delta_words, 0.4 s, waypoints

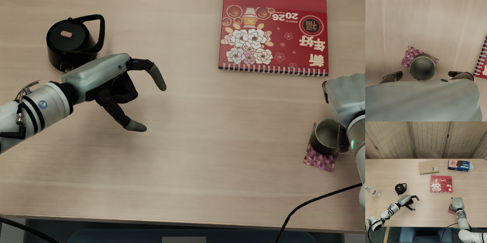R 269 780 357, -9 100 -1, -9 0 100, 84, tips -17 72 139, -23 144 146, -29 68 88, -42 76 75, -56 79 64. L -46 739 369, 79 53 -31, 37 0 93, 70, tips -12 78 135, 1 139 148, 13 72 90, 29 79 81, 45 83 69. Camera 847, 1 91 42, 100 -1 0

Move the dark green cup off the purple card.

R left 3 down 32 near 7 tipaway 0 close 2t500500500i500500500 L close 3
